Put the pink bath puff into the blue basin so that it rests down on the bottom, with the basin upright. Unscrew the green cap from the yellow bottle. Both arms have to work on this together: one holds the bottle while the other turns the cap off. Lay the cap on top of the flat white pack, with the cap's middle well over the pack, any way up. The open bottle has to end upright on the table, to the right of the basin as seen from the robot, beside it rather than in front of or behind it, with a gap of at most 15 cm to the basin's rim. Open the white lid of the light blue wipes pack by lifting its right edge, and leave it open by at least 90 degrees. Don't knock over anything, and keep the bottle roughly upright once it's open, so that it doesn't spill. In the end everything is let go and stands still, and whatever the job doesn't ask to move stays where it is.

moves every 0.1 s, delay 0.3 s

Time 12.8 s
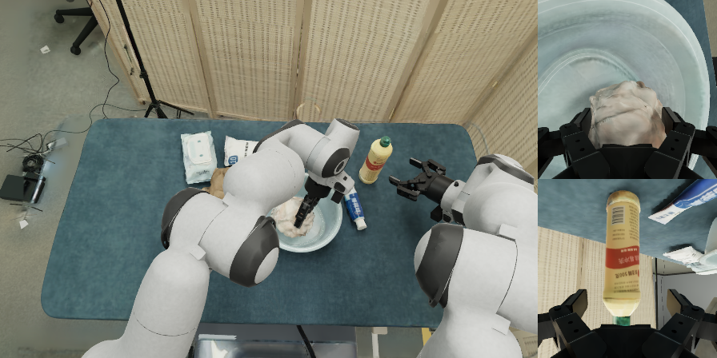C562 R596739387442539572422501437085e577628279 L525766355470583454455445430073e477654304

hold
hold
hold
hold
hold
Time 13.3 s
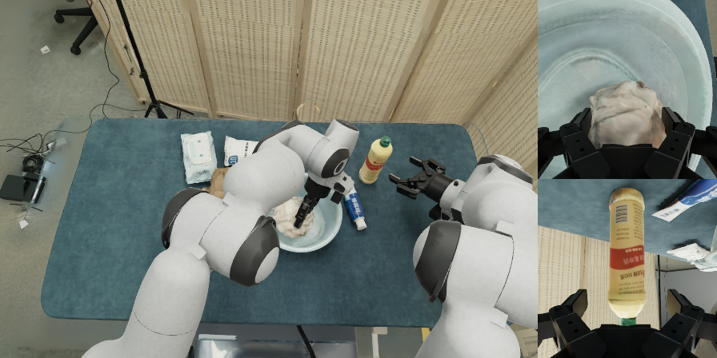C562 R597739388442538572422500438085e577630282 L525767355470583454455445430072e478654305

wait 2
R491506511501500501500 L500501500500501500514
R483512522 L500500500500501500513
R484513520 L501500500500500500513
R488510517 L500500500500500499506
R490505516 L500500500
R487508517 L505488506
R487510515 L509475513
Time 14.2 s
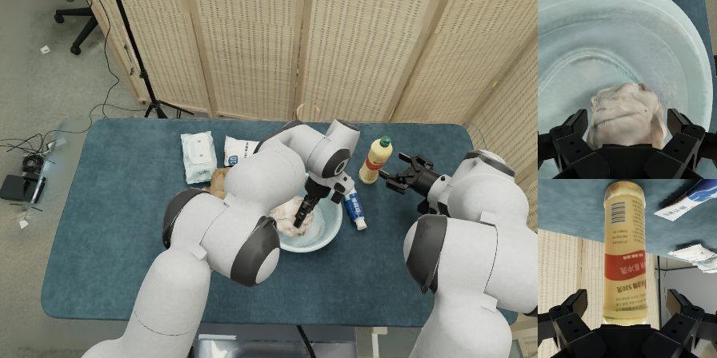C562 R591744395442537572422499438085e576634287 L525767356469583454454445430085e478655305

R493505510 L510469516
R498501506 L506483509
R497503505 L505492506
R496503505 L505491506
R495502506 L506484508
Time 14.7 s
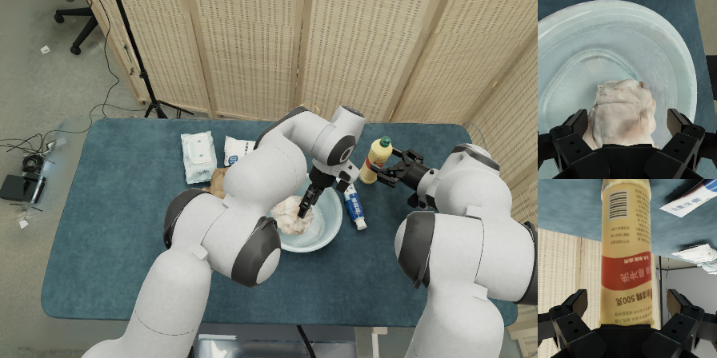C562 R586747401442537573422499438085e574637290 L528757360470584455454445430085e478655305

R496502505 L504487506
R497502504 L503493505
R498502503 L503496504
R498501503 L503494504
R498501503 L503493503
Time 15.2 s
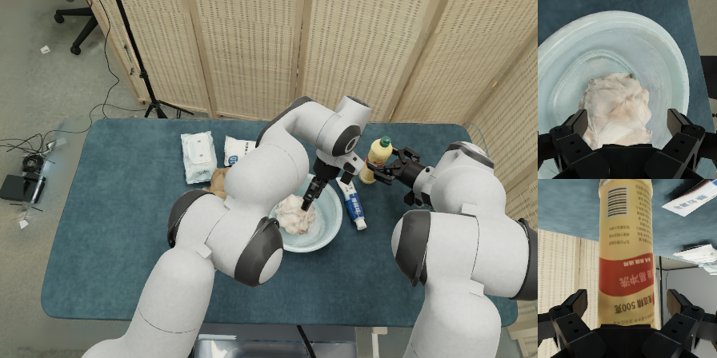C562 R585748403442537573422499438085e574638291 L530752363470584454454445430085e479658305

R498501503 L502494504
R498501503 L502495504
R499501502 L501498502
hold
hold
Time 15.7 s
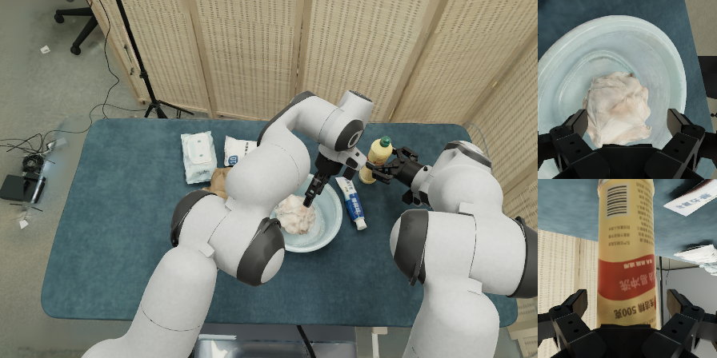C562 R584748405442537573422499438085e573639292 L532749365470584454454445430085e480659306

hold
hold
R500499500500501500460
R500499500500500500460
R500499499500500500460
R500500499500500500460
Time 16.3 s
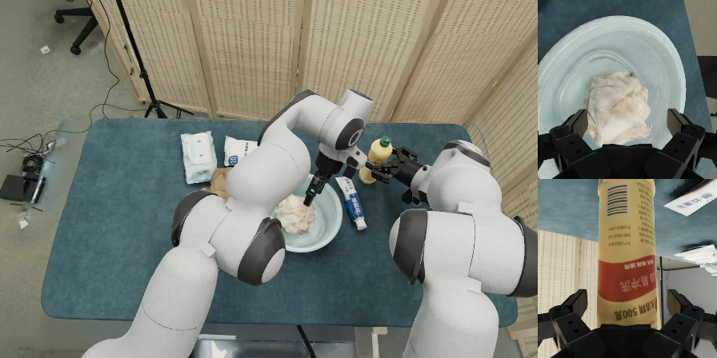C562 R584749405442537573422499438082e573639292 L532749365470584454454445430085e480660306

R500500499500500500460
R499500500500500500460
R499500500500500500460
R499500500500500500460
R499500500500500500460
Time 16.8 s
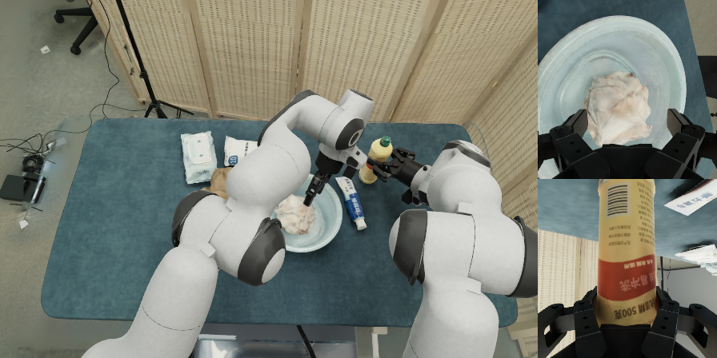C562 R584748405442537573421500438053e573639292 L532749365470584454454445430085e481660306

R501483492 L514480500504499498467
R503466484500501500490 L527461500509499495467
R506467473501502500490 L532455498510500494471
R508483468501503500490 L526467495508500496480
R506503465500503500490 L523482498506499496489
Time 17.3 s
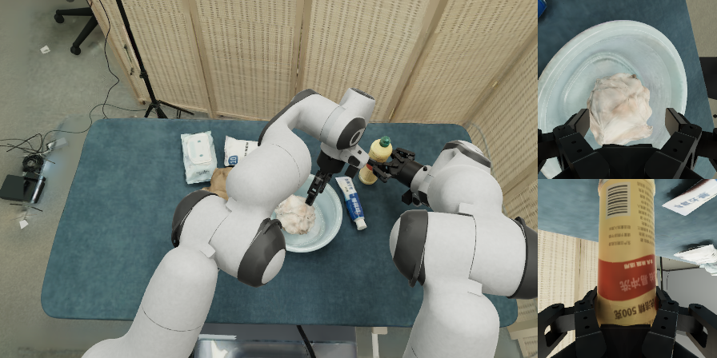C562 R584744402443537573421499438052e573636289 L537742366474587459452451427072e481657304

R504500479 L516489500504499497500
R505490482 L518483498505499497500
R507492477501502501490 L524483499506499496500
R508497465 L532482498507499495500
R506495476502502500490 L521486497505500498500
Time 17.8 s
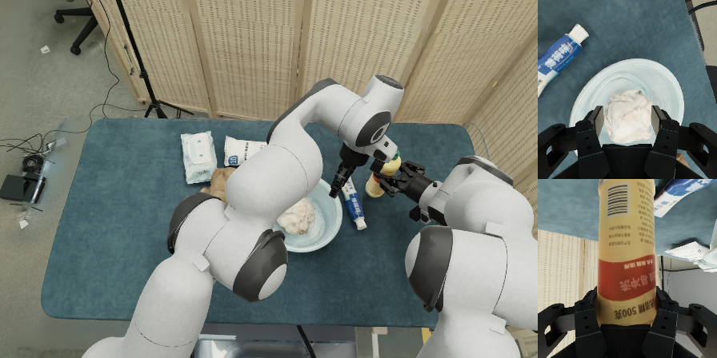C562 R586740389446538575419500442052e574627278 L548730365480593469449463422052e482649298

R505493480502502500490 L520491499505500498500
R505496478 L526493501506499497500
R507496467501503500490 L537489499507499495500
R506494477 L524492498505500498500
R503502488 L522497500505499498500
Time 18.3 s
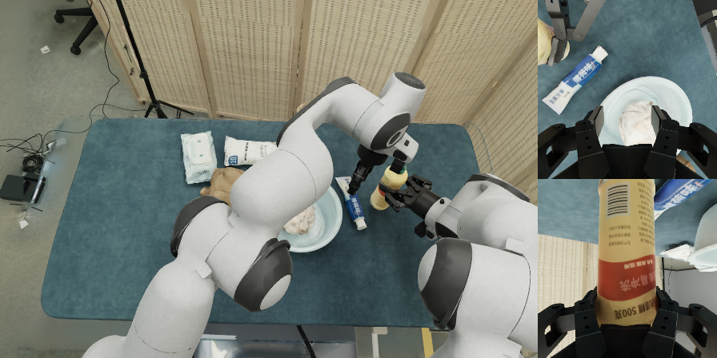C562 R588741375449538577417499445052e575623271 L562723364487597480448476418052e484648295

R501513494 L527498502506499497500
R503520490501501501490 L537496499507500496500
R505511493 L525497497504500498500
R503501498 L517498501503499498500
R502497503 L515499504503499498500
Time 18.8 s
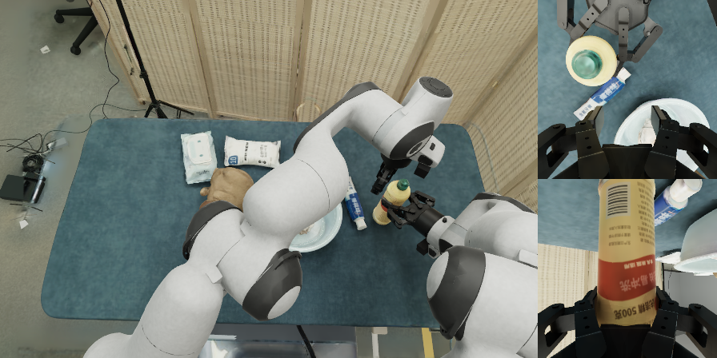C562 R589747365450538578416499447052e576622268 L578720362493599490446488416052e489650293

R501499502 L519498501504499498500
R501499502 L516499498503499499500
R501499503 L510498501502499499500
R501499502 L507498502502500499500
R501500502 L507499501
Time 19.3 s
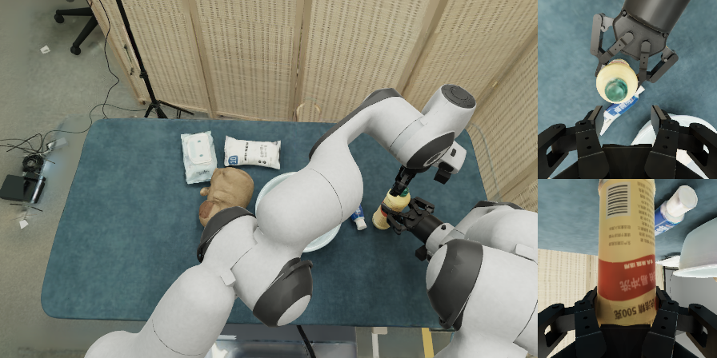C562 R590748364451537579415499447052e577623271 L587720361497600496447495416052e493654292

R501500502 L508500499502500499500
R501501502 L507499501
R501501502 L506499501502499499500
R501501501 L504499501
R501501501 L502500500
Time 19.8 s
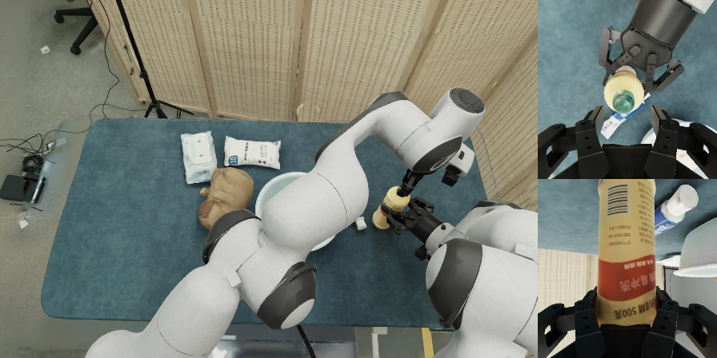C562 R590748364451537579415499447052e577623271 L591719361499600498446498416052e495656291

R502501501
R501501501
R501501501
hold
hold
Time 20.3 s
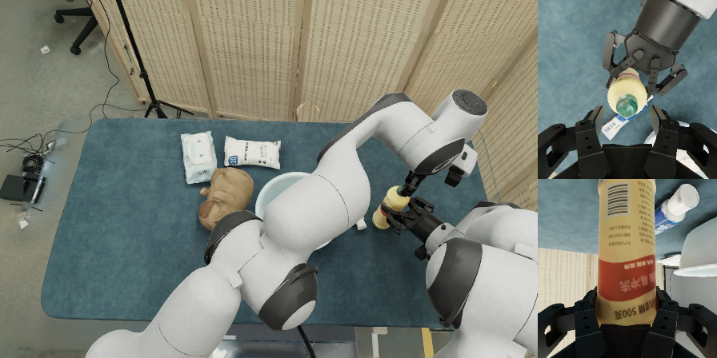C562 R590748365450536579415499447052e577623271 L592719361500600500447499415052e495656291

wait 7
L500508501
L500514502
L501516502
L501512501
L500506501
L500507500
L500507501
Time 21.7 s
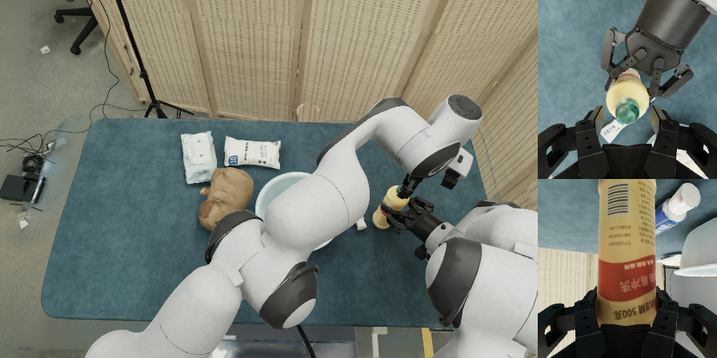C562 R590748365450536579415500447052e577623271 L592724362499600499447499415052e495657292

L500508500
L500507500
L500505500
L499502501
L499500501
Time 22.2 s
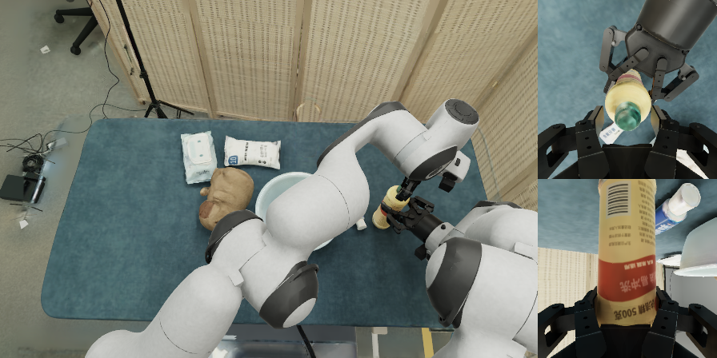C562 R590748365450536579415500447052e577623271 L592728362499600499447499415052e495658292

hold
hold
hold
hold
hold
hold
